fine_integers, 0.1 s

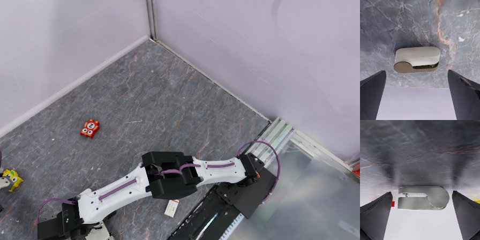R 320 115 15, 40 -7 -92, 15 99 -1, 84. L 487 378 46, -2 9 -100, -99 -14 1, 85. Camera -1 8 805, 34 -36 -87, -72 -70 1
32010,11455,1535,1975,27232,-581,8392,48728,37758,4616,-23257,20302,1097,8500

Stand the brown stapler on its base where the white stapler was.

32042,11470,2892,2118,27232,-486,8456,48746,37845,4833,-23293,20291,1032,8500
